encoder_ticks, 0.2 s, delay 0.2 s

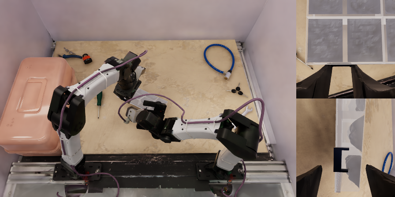R joints 66 93 46 0 40 -31, 257 -30 88, 79 21 -58, 62 -27 74, 75. L joints -33 108 90 -60 -1 -5, 312 104 110, 17 -9 -98, -47 -88 0, 32. Camera -164 8 965, 48 -1 -87, -1 -100 0
2798,3111,2576,2050,2498,1696,75,1673,3280,3073,1365,2031,1996,32

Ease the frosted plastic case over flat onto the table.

2785,3123,2585,2079,2488,1688,74,1671,3274,3066,1379,2025,1996,0
